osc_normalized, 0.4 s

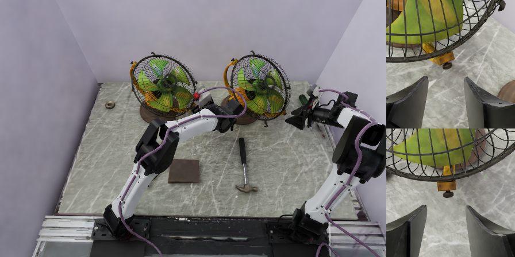R 431 -349 115, 56 76 -33, 79 -60 -6, 50. L 459 34 119, 78 55 -28, 61 -76 21, 46. Camera -162 24 872, 57 4 -82, 2 -100 -3

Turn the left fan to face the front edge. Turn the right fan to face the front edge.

[0.050, 0.077, -0.072, 0.004, -0.005, 0.076, -0.10, 0.077, 0.060, -0.049, -0.003, 0.003, 0.079, 0.00]
